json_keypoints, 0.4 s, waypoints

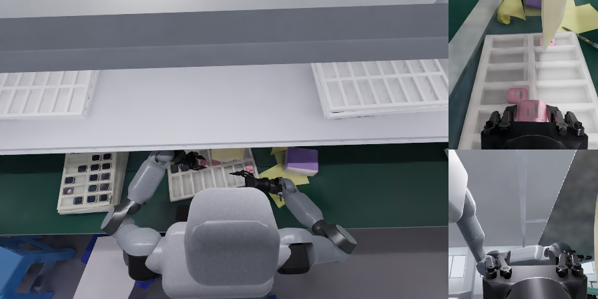R 299 -52 281, 0 89 45, 100 0 0, 66. L 452 86 98, 9 -63 -77, -99 -16 1, 50. Camera 6 -33 1343, 39 1 -92, -2 -100 -2
{"right": {"points": [299.4, -159.6, 227.2, 256.3, -52.3, 281.1, 342.6, -52.6, 281.5]}, "left": {"points": [441.6, 161.1, 191.0, 417.8, 80.3, 98.6, 486.7, 91.4, 97.6]}}

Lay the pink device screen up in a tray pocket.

{"right": {"points": [299.3, -159.8, 226.9, 256.5, -52.5, 280.8, 342.5, -52.8, 281.2]}, "left": {"points": [355.3, 191.1, 204.3, 336.1, 78.1, 158.5, 394.2, 84.1, 156.4]}}
